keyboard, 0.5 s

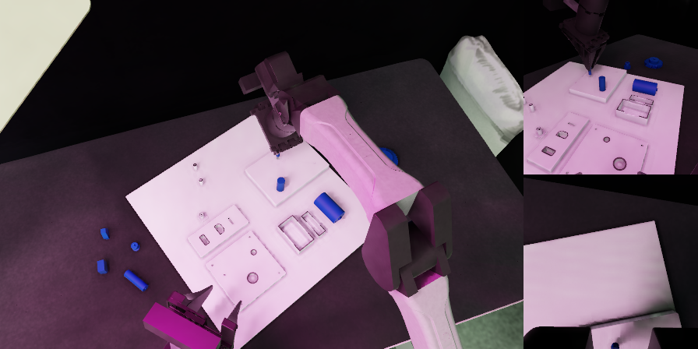R 37 703 431, -20 90 39, 89 0 46, 10. L -62 649 118, 43 25 87, 89 1 -45, 50. Camera 757, 0 88 47, 100 0 0

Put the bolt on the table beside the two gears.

R> d105 f2 s19 e11 j1 x10 L> x1
